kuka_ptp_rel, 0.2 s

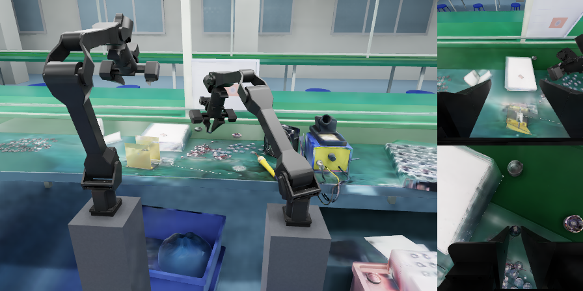R joints 27 144 132 -54 -4 3, 512 29 55, 33 25 -91, 45 -89 -8, 17. L joints 2 70 73 -45 0 1, 352 261 273, 74 3 -67, 3 -100 -1, 86. Camera -655 -105 462, 92 8 -38, 8 -100 0

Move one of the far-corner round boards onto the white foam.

R: PTP_REL {A1 6.98, A2 -0.02, A3 0.23, A4 5.20, A5 -3.57, A6 -9.23}
R: GRIP(12.2)
